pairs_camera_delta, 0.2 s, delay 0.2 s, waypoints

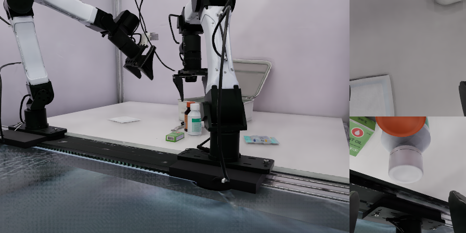R 64 -65 907, 1 100 8, 99 -3 13, 70. L -112 -160 1097, 63 53 56, 58 16 -80, 85. Camera 237, 0 -98 -19

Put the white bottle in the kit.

R: position x=+0 y=+11 z=-3 rotation rx=+0.3 ry=+0.2 rz=+0.2 grip=-1 | L: position x=+1 y=+0 z=+0 rotation rx=-0.5 ry=+0.3 rz=+0.6 grip=+1
